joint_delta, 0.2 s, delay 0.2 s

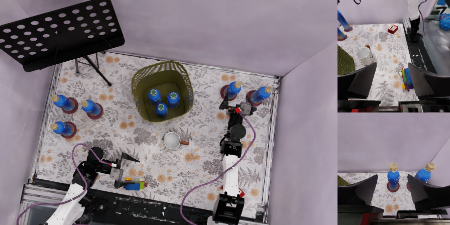R joints -1 112 78 31 0 1, 597 -316 240, 100 -2 -4, -2 -100 0, 86. L joints -18 67 43 -9 73 32, 206 73 217, -6 -98 -17, -100 6 0, 87. Camera 300 -60 1547, 14 2 -99, 16 -99 0

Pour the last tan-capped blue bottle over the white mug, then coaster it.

R498502490425498499501 L500500500500500500501
